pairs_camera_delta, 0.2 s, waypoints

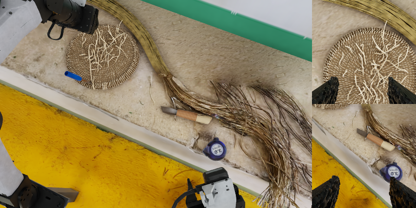R 100 163 538, -18 -54 82, 96 -27 4, 56. L -197 -232 718, 14 -11 98, 95 28 -11, 56. Camera 749, 0 -33 -94

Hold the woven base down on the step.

R: position x=-42 y=-20 z=+2 rotation rx=+8.4 ry=-2.8 rz=-3.2 grip=-1 | L: position x=+16 y=-28 z=+29 rotation rx=+1.7 ry=-0.8 rz=-2.2 grip=-1
